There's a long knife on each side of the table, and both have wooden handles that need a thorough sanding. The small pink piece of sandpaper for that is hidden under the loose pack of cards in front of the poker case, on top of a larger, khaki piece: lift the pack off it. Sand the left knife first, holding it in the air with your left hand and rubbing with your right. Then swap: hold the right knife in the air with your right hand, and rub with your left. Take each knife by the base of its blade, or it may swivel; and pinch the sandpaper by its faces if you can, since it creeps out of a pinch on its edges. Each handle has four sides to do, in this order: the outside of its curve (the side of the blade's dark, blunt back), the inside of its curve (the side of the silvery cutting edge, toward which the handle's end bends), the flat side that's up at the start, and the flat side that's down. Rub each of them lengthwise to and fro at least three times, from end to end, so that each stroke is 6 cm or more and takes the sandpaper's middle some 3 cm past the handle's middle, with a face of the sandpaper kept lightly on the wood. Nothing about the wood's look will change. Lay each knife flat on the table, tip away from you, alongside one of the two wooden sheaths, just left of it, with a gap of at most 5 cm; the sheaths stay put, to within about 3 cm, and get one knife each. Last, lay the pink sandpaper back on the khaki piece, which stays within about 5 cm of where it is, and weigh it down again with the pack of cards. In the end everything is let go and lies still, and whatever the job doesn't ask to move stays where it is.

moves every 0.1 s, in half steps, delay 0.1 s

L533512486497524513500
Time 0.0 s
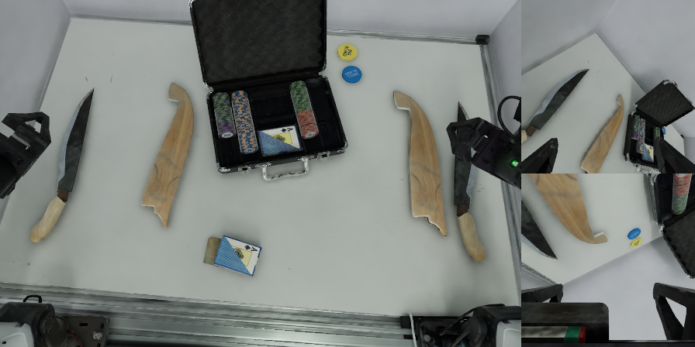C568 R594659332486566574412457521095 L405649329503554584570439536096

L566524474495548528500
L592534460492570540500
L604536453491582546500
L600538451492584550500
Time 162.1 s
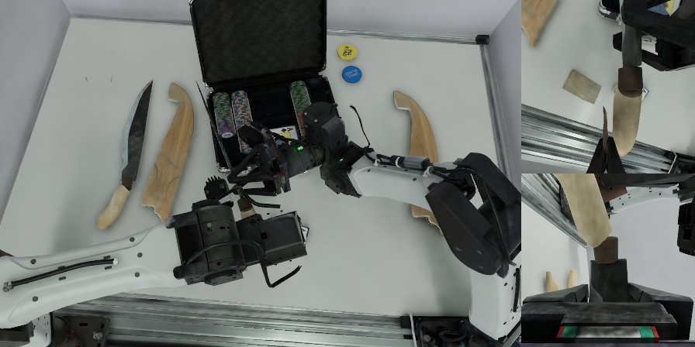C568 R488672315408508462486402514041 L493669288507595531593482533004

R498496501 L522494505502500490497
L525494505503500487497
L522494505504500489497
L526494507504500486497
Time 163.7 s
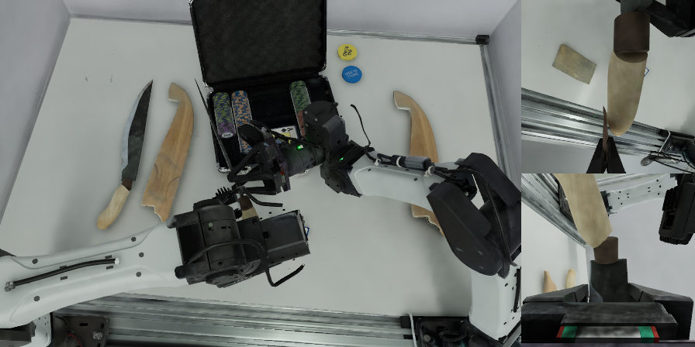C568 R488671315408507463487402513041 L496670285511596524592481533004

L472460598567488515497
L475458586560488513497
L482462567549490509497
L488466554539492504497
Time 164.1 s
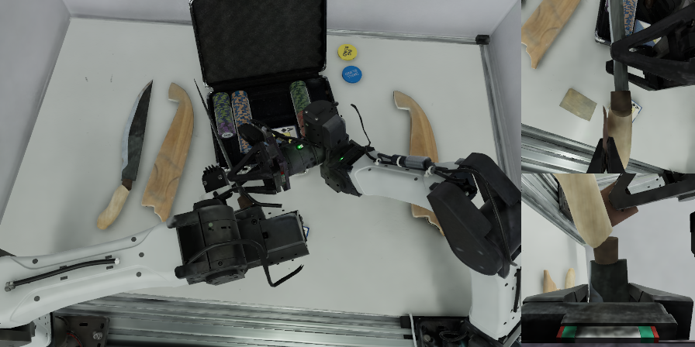C568 R488671315407508463487402513041 L492666297502587549592480532004

L515496496498502491497
L538524443459510479497
L552532415441514473497
L560530403433516470497
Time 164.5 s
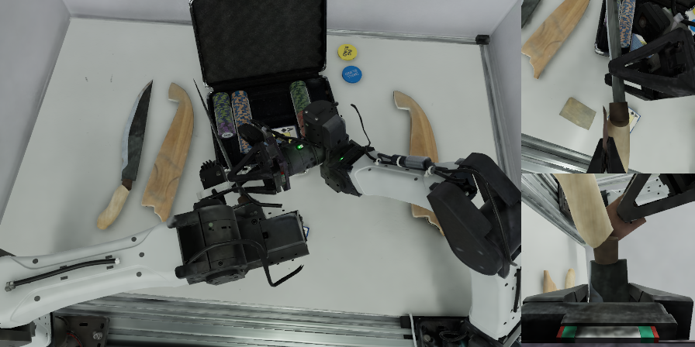C568 R488671315408507462487402513041 L493667294504590544592480533004

L561520411440514469497
L559510417446514469497
L552504434457512473497
L545498447467510476497
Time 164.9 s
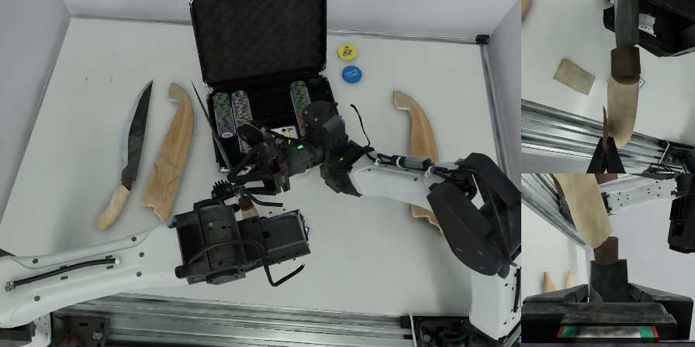C568 R488671315408507462487402513041 L497670284514597520592480533004

L518490509505500491497
L490482566542490504497
L476472593561486511497
L469464606571484517497
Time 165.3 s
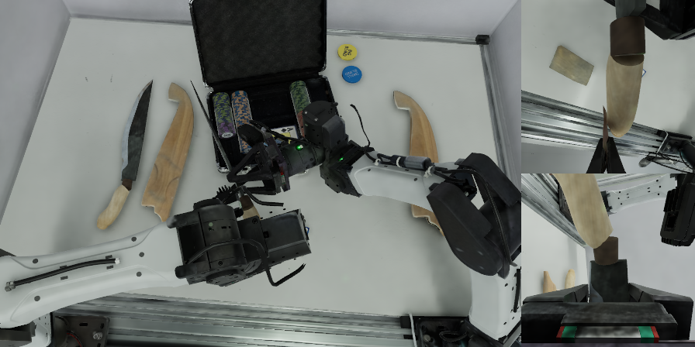C568 R488671315408508463487402513041 L497670286512596525592480533004

L471460597566486513497
L474456584560488513497
L481460568550490508497
L489464556542492504497
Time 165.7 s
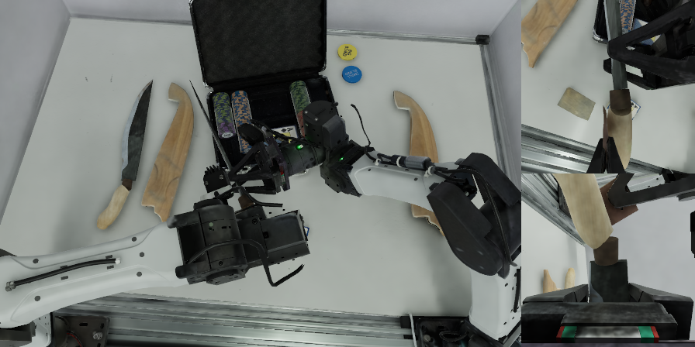C568 R488671315407508463487402513041 L492666297503587549592479532004

L517492499500500490497
L541522446461510478497
L556530417442514470497
L567528405435516465497
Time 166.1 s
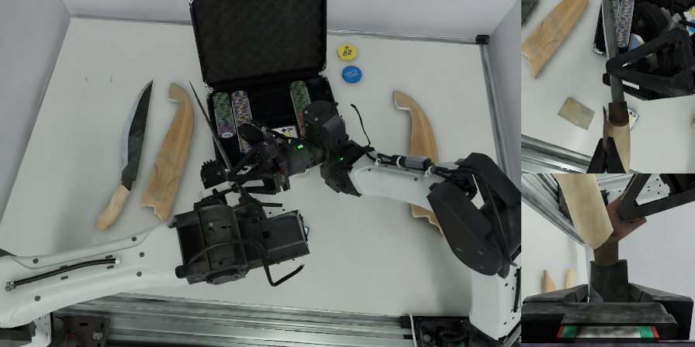C568 R488671315408507462487402513041 L493667295505590544592479533004

L567516411441516466497
L563508419448514468497
L556502436459512472497
L549496449468510474497
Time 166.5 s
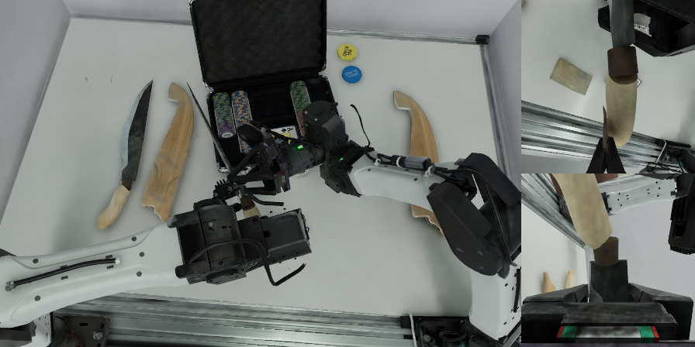C568 R488671315408507462487402513041 L499670284516597520592478533004

L518488509507500489497
L490482563542490504497
L474472591560486513497
L465464605571484517497
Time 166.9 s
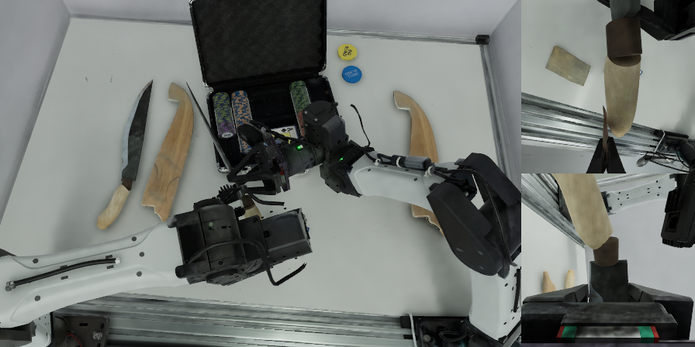C568 R488671315408507462487402513041 L498669286514596525592478533004

L468460594567486515497
L472456585560486513497
L481460568550490508497
L489464556542492504497
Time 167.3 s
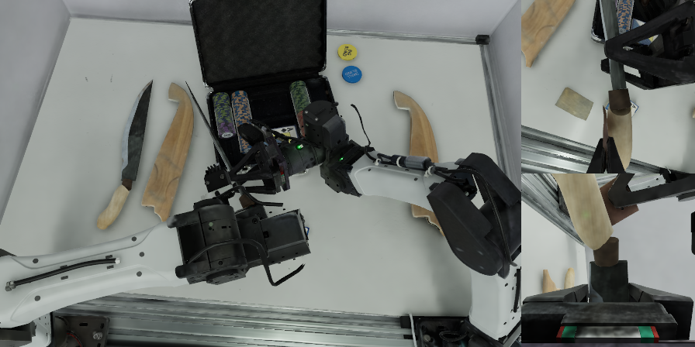C568 R488671315407507463487402513041 L493666297504587549592478532004

L518492500501500489497
R502502496 L545520447462510477497
L560528419443516469497
L573526406437518464497
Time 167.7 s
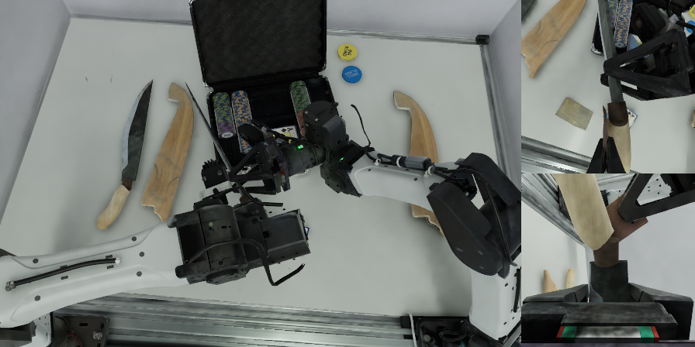C568 R488671315408507462487402513041 L494667295506589544592478533004

L574514413442516465497
L570506421448516465497
L561500436459514469497
L553494448467512473497
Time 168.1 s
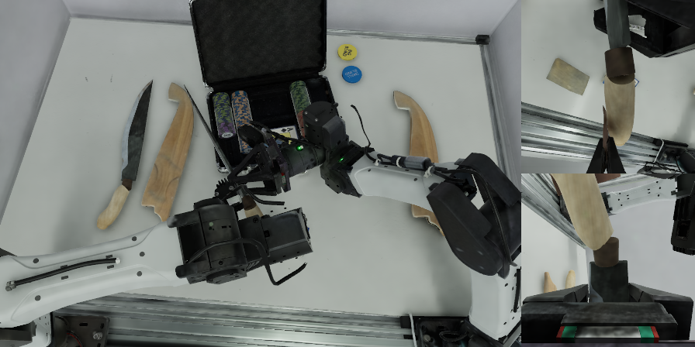C568 R488671314408507462487402514041 L500670284517596521591477533004

L516486516511498491497
R498500504 L481478578550486508497
L461464607572482518497
L452454620583480522497
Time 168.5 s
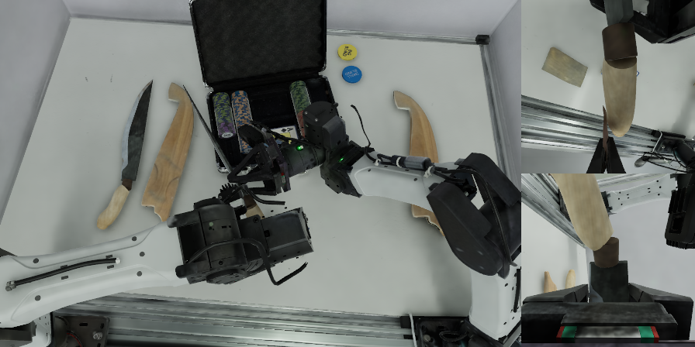C568 R488671315408508463487402513041 L498669288514595528591476533004

L457450605575482518497
L466448588567484515497
L463474541531492516497
L459500498502500519497
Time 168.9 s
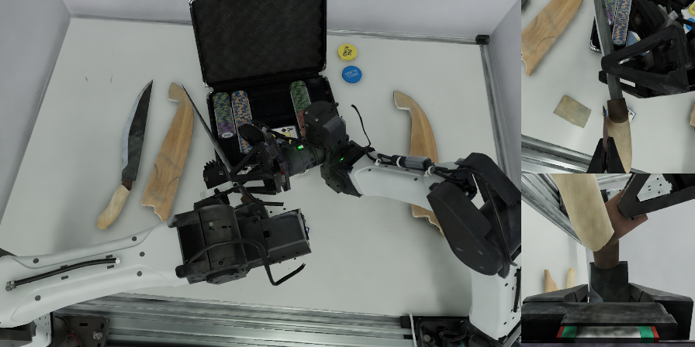C568 R488671315407508463487402513041 L493664299503584554592476532004

L468508483490502516497
L475508482490502510497
L484504487492500506497
L490504490495500504497
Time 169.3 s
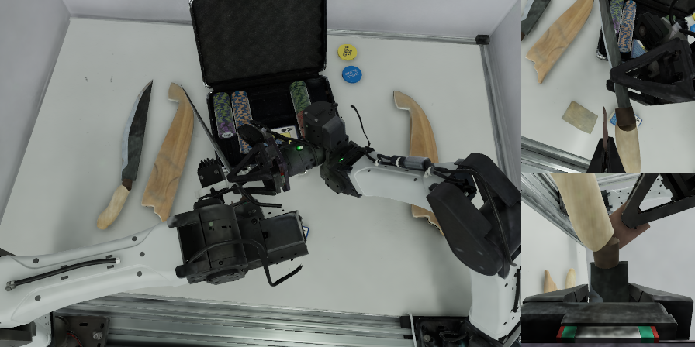C568 R488671315407508463487402513041 L490665298499585552593481532004

L491502492
L494502492
L495502494
L496500495
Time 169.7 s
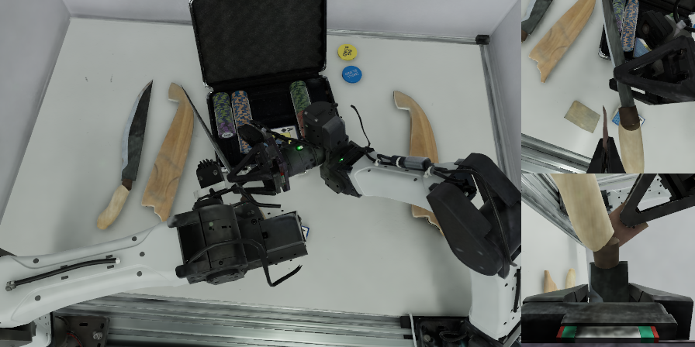C568 R488671315407508463487402513041 L489665298498586551593483533004

L496500495
hold
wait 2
R542498507505522481490 L495494494
R581496513509544464490 L490488488
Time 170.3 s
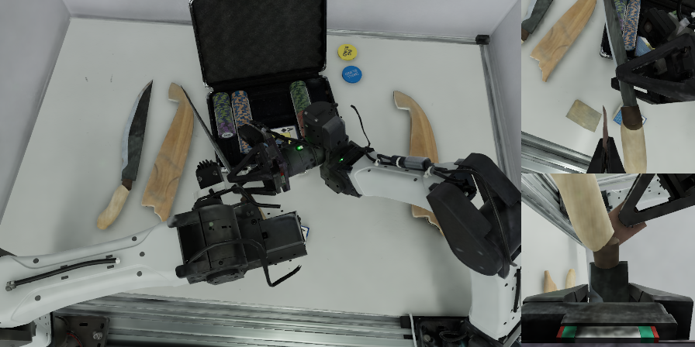C568 R488671315408508463486402513041 L489665297498586551593483533004

R619494518514560442490 L486484483
R637490527522564430490 L482478481
R640504537529558416490 L484478484
R645538531523550403490 L487480490
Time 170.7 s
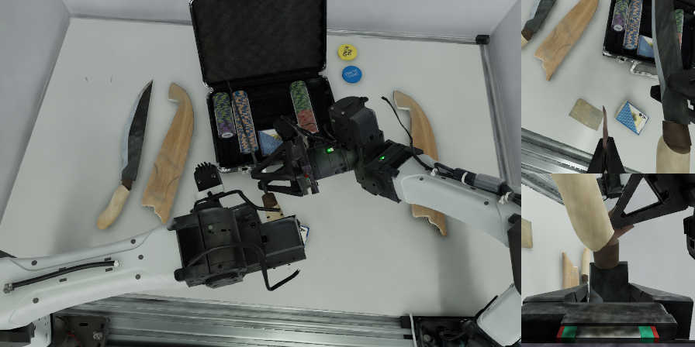C568 R504662316406532490467406508041 L488664295497586551593484532004

R646566522515536389490 L489486496
R650566518511526385490 L493490498
R662556517510514383490 L541498497494516458497
R670550515508506381490 L589508494487532422497
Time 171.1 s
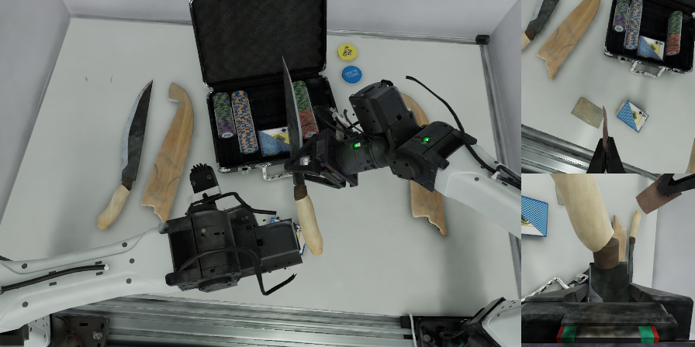C568 R520665320430571508429430507041 L487664295499586550593482533004

R684570524500504391490 L585518490481544412497
R694600534491506395490 L578512497483548413497
R704630539482510406490 L565512500486550421497
R703634542478512414490 L557518497488554426497
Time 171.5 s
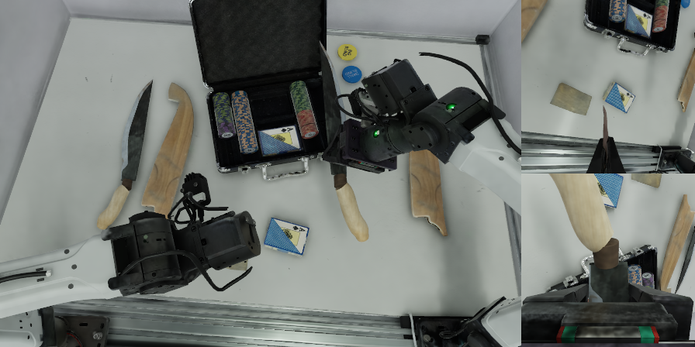C568 R542670327464592513407463506041 L488671292534586537587456523004

R685632539483510426490 L553512498494556427497
R669634534485508435490 L555498504499556423497
R624662515485504447490 L540518514504546432497
R588688503485502460490 L522542521507536442497
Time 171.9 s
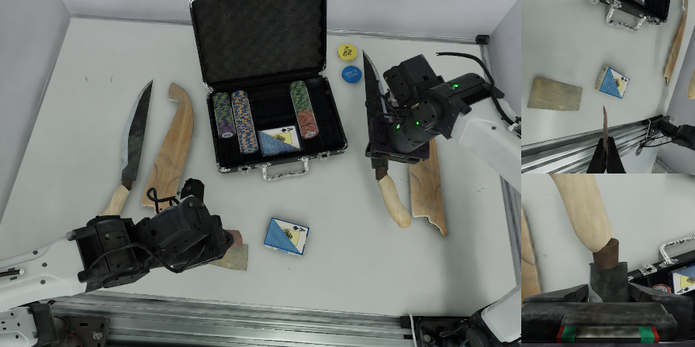C568 R563685335488599511402487511041 L487681291560577522576436513004

R556662493487502472490 L509580511503528466497
R538622492491502479490 L504604499499522486497
R532574497496504483490 L517580496500518490497
R528554500500506484490 L520560502501514492497
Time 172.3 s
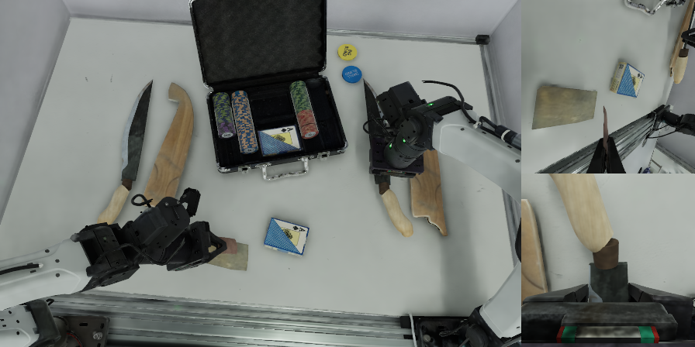C568 R567703335493599508401492510041 L482699290564575512575434512004

R532554489496506483490 L522530508505510488497
R538562477489508481490 L523514512508508488497
R540562470485508479490 L516514510505506491497
R537558469483508480490 L512516508503506495497
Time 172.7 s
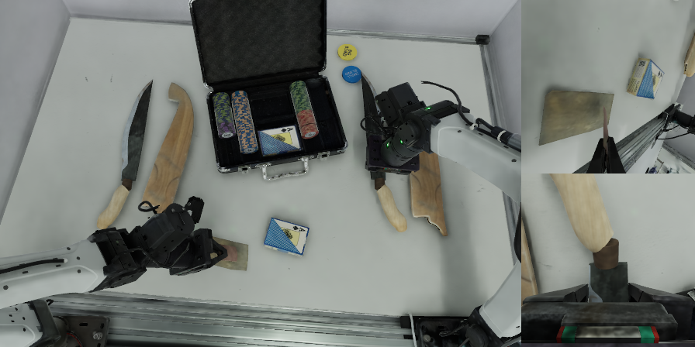C568 R566706338492599512401491509041 L482704289565575511574434511004

R539552468485508479490 L512510508503506495497
R539546468486508480490 L514506507505506493497
R539542468486508480490 L515502509505506493497
R539542468485508482490 L513502510505506493497
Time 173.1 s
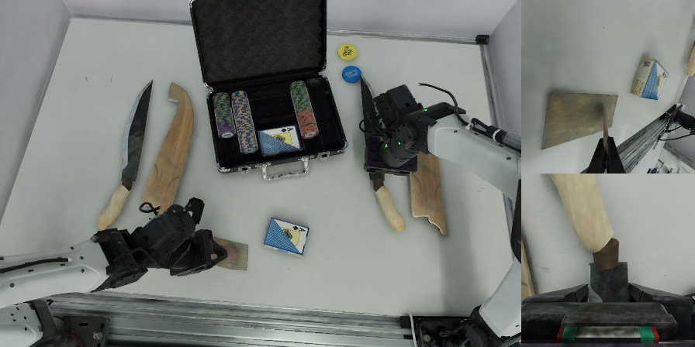C568 R566707338492599512401491509041 L482705289565575511575434511004

R539540468485508482490 L513502510505506493497
R539540468483508480490 L513502510505506493497
R536536468485508482490 L512500508503506495497
R530526473487506485490 L507500505
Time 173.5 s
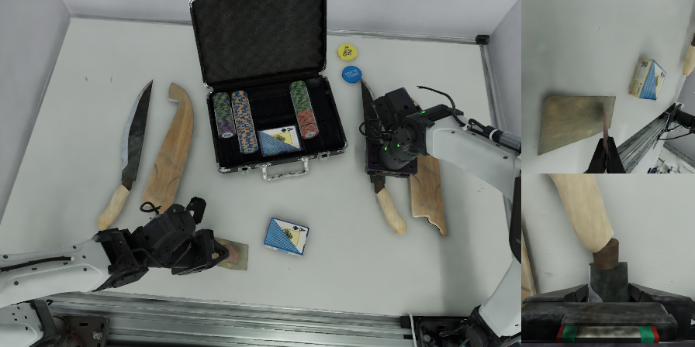C568 R568711336496600509401495510041 L483705290566574511573433509004

R522512479492506491490 L504500502
R512500490496504495490
R505496496
R502496496
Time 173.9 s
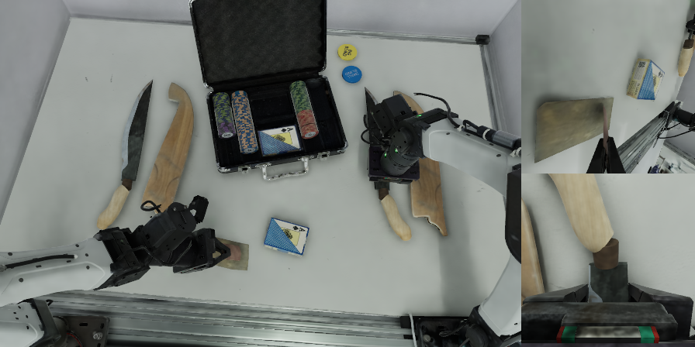C568 R570712334500600506401500511041 L484705290567573510573432507004

R500496497
R499496496
R500496497500502500520 L497500500500498500540
R499496498500502500520 L496500501500498500540
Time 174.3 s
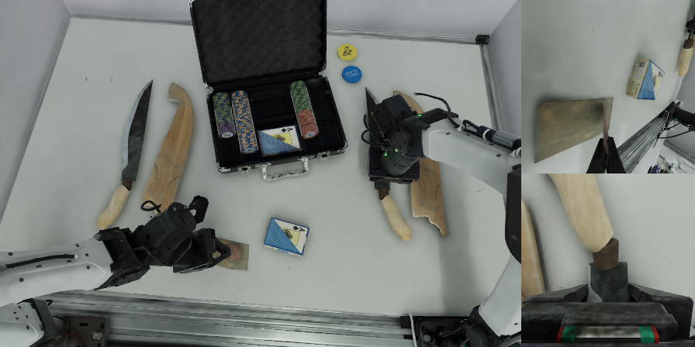C568 R570712334501600506401500511042 L484705290567573510573432507011

R499496498500502500517 L489500499500498500534
R497496500 L480500498500498500505
R497468500 L466496497
R498440501500498503500 L456488494
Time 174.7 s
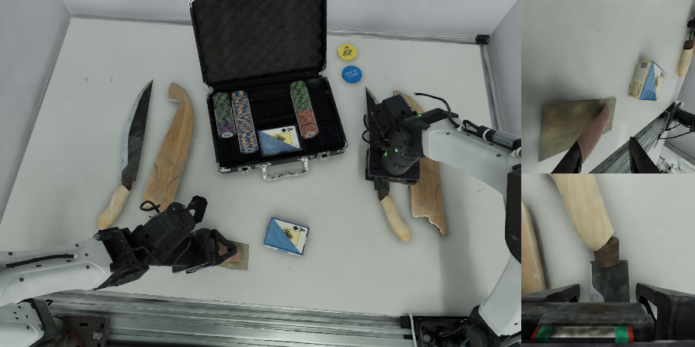C568 R571712334501600506401501513059 L482707290566574510574433509045

R497412503 L458460493
R497396503503496503500 L462442492
R498398491 L471418490
R501406479496496501500 L473406489
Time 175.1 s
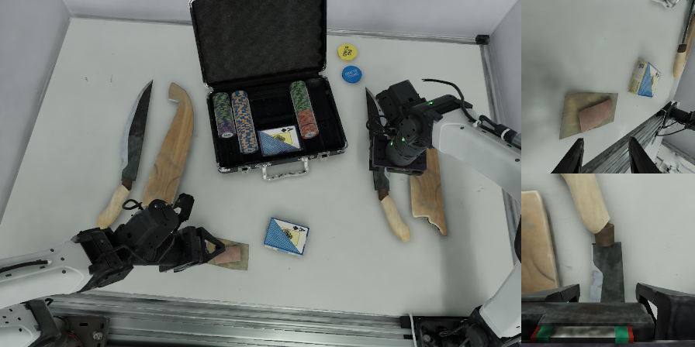C568 R570698336500600510401499513059 L476699290568572512572431509045

R503414466493496498500 L505426493509532511500
R502414462493496498500 L534452500521558519500
R502414459493496498500 L551486502530582530500
R500412456494496499500 L553510498533594537500
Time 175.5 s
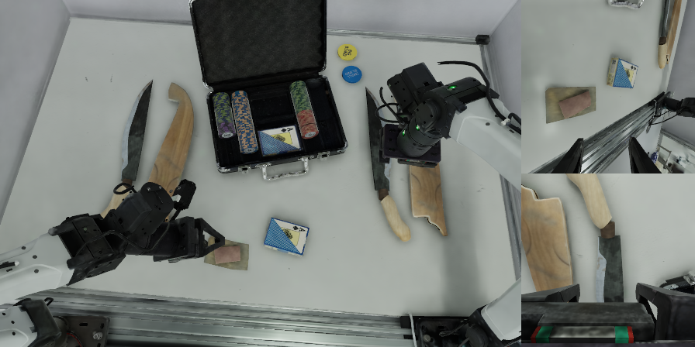C568 R571685333500600509401499513059 L481689293566575506575435490045

R496440464494496499500 L552508494538600536500
R497468471494496499500 L555498491540604532500
R496492483494498499500 L555496488540608532500
R494502489494498499500 L551500489539606535500
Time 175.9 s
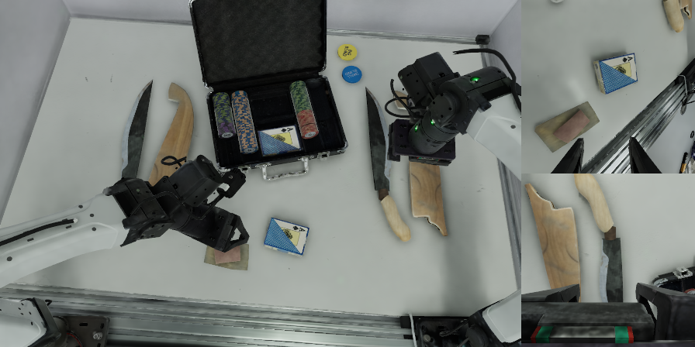C568 R571677330501600508401499512059 L493689296553584493569452446045

R492502494 L546502493541606537500
R492500496 L539504494542604538500
R492500499 L535504495543604540500
R493500501 L533502499542604541500
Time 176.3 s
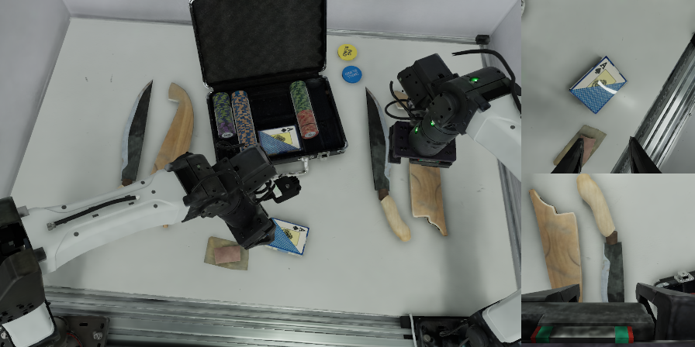C568 R571677329501600507401500512059 L505689298537592489538474411045

R494502502 L530502501543604542500
R496504501 L528502503541604544500
R497504500 L513536500534592547500
R498504501 L502566496525580549500
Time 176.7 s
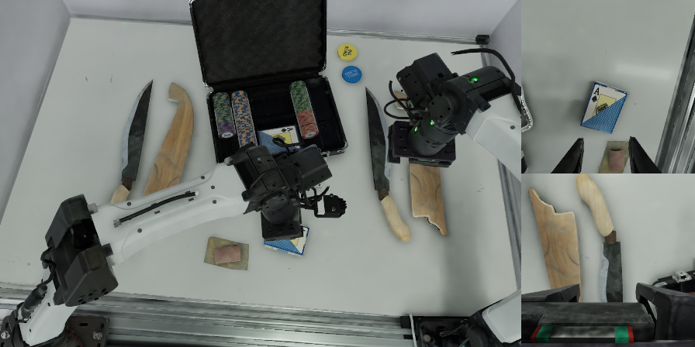C568 R571676329501600508401500512059 L518689301521598497494498400045

R498504501 L480564491514552543500
R498504501 L470540489507532533500
R498506501 L468504490504516520500
R500506500 L481476495505508509500
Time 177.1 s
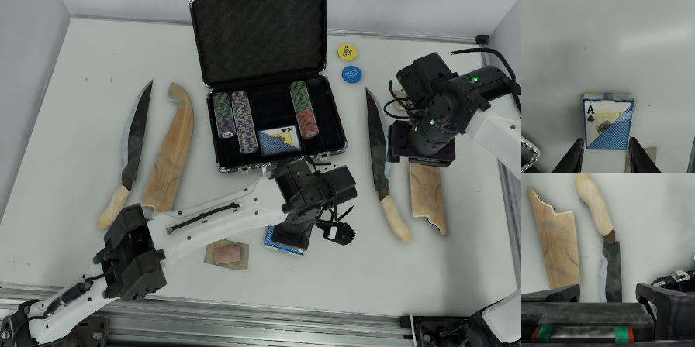C568 R571676329500600508401499512059 L517700300504600498473499404045

R500506500 L488476495504506505500
L488482495504504505500
L492482494
L496482495
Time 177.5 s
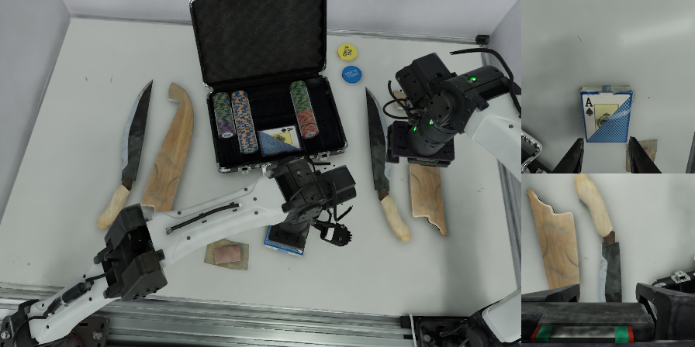C568 R570677329500600507401499512059 L515699300502600499471499404045

L500482497
L503482497
L506484498
L504486499
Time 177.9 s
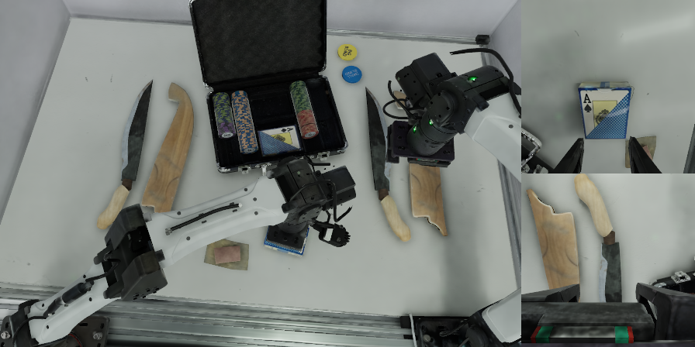C568 R570677329500600507401499512059 L515699300500600499471499404045

L503488500
L501490502
L503496500
L500504500
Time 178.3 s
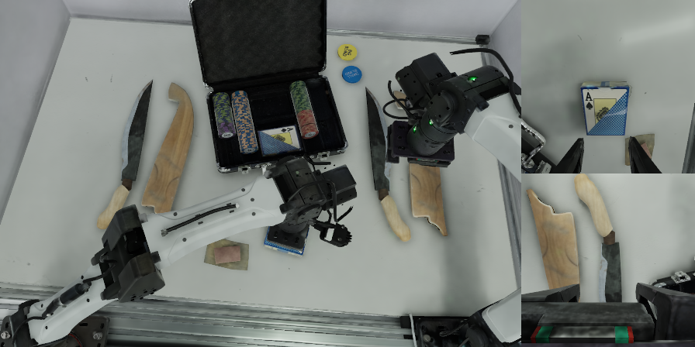C568 R570677329500600507401499512059 L515696300503600500471501404045

L500510500
L500510500
L500510500
L500510500
L500510500
L500510500
L498510501
L497510500
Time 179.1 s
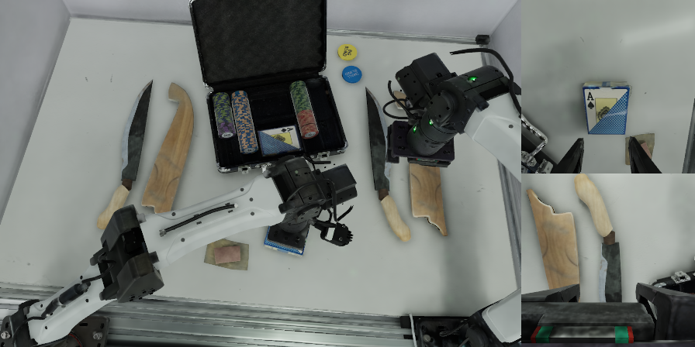C568 R570677329500600507401499512059 L515696300503600500471501404045

L497510500
L499510498
L499506498
L500506500
L500506500
L500506500
L500506500
L501512502498500501540
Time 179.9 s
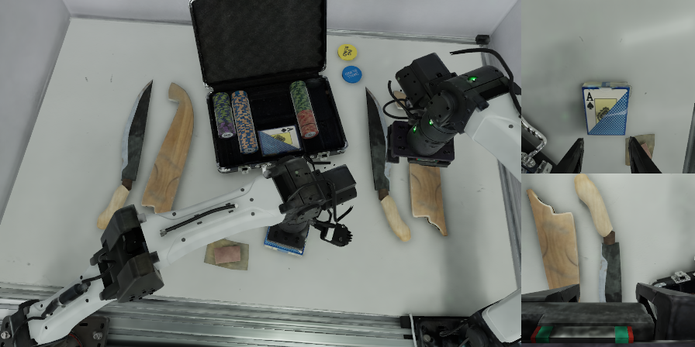C568 R570677329500600507401499512059 L515696300503600500471501404045

L503518503500498503540
L504528505500500503531
L504534505498500501507
L505542503500500500505
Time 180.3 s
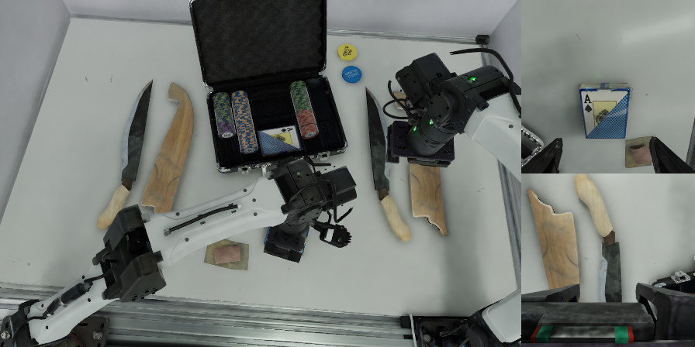C568 R570677329500600507401499512059 L515699300501600499471500404090

L504552502
L503556500
L505554503
L508542504
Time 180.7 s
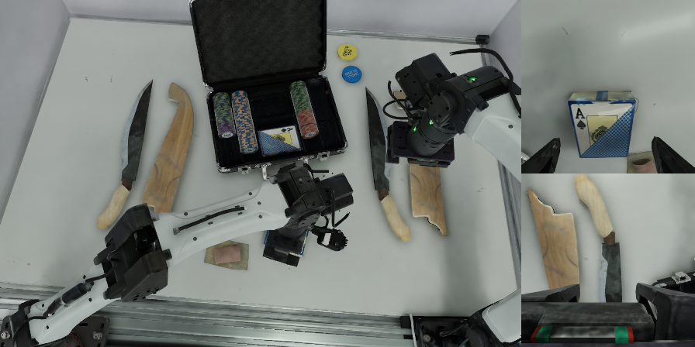C568 R571677329500600507401500512059 L514708299499600499471498404091

L509534505502500493500
L511518504
L508508504
L508496504
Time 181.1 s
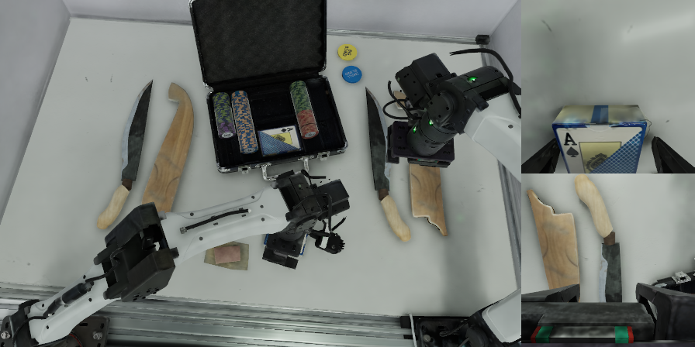C568 R571677329500600507401500512059 L515712299501600499471499404091

L504496502
L503496500
L500494500
L501492502
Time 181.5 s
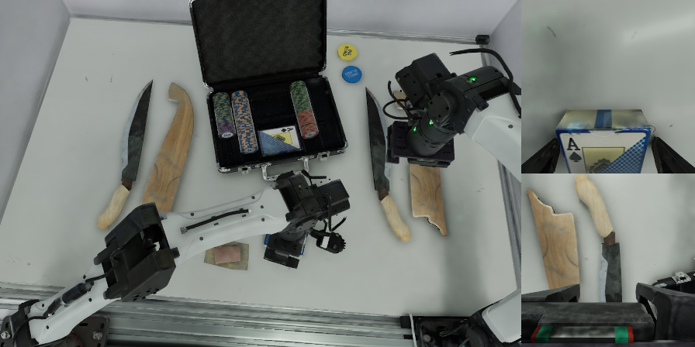C568 R571677329500600507401500512059 L515713300502600499471500404091

L500492500
L501490502
L501490502
L503490500
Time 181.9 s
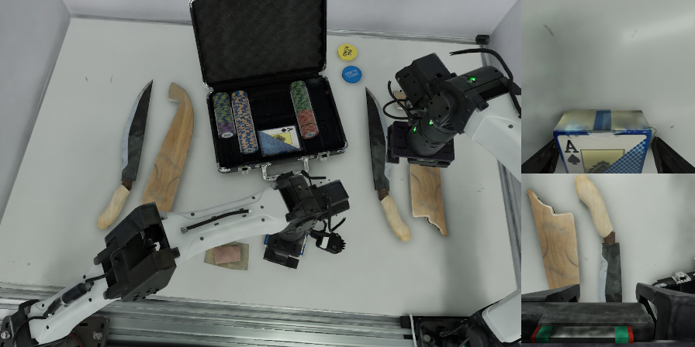C568 R571677329500600507401500512059 L515713300501600499471500404091

L503490500
L503490500
L503490500
L503490500
L501490502
L501492502
L500496500
L500500500
hold
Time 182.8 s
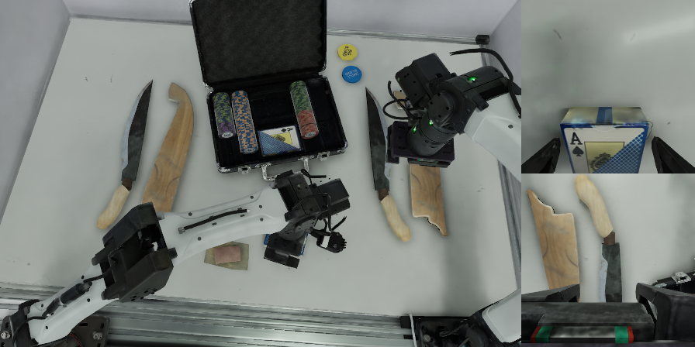C568 R571677329500600507401500512059 L516712300503600500471501404091

hold
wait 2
L500502500500500503461
L500502500500500503461
L500502500500500503475
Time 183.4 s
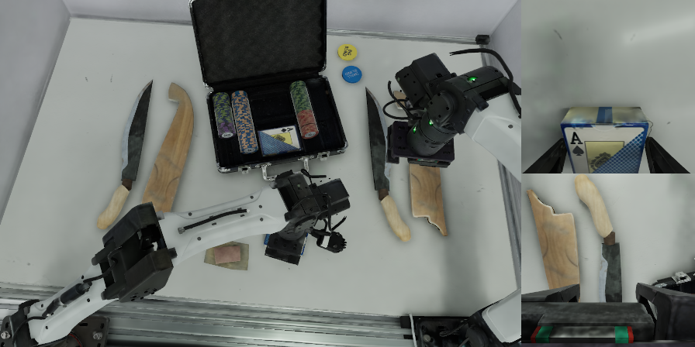C568 R571677329500600507401500512059 L515711300502600499471500404061

L500502500500500500492
L503502500500500500492
L503504500500500500492
L500464500
L499426498
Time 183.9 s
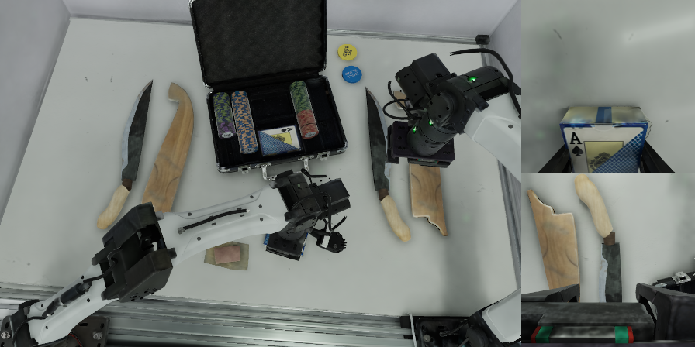C568 R571677329500600507401500512059 L516710300502600500471500404061

L465416490500498500490
L427426477498496501490
L384458463497494505490
L382462468500492500490
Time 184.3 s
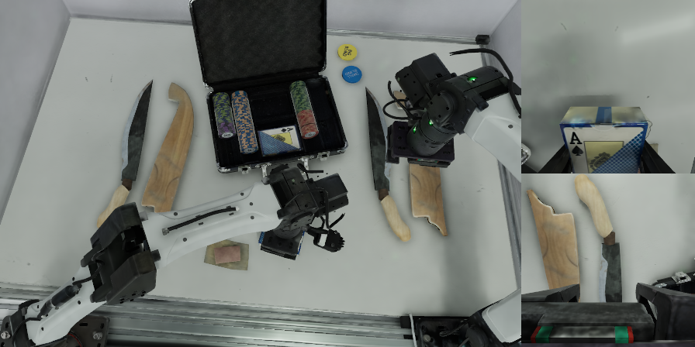C568 R571677329500600507401500512059 L506702296498600498471497404061

L394470479505490491490
L399484485505488488490
L416522492504488489490
L433552498505488491490
